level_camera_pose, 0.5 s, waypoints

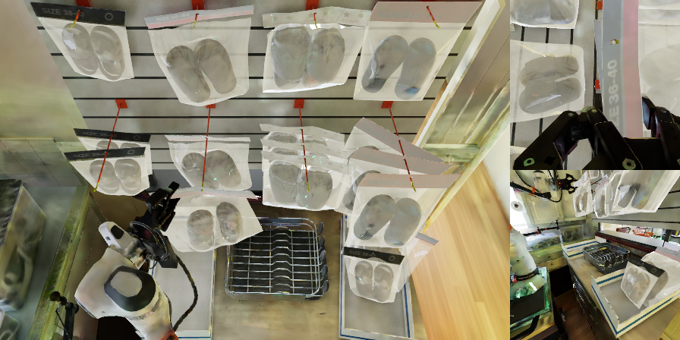R -205 842 551, 47 0 88, 1 100 -1, 40. Camera 1504, 0 80 59, 100 0 0
R449711388547500588501600499040

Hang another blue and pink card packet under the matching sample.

R449711407539500592500600500000
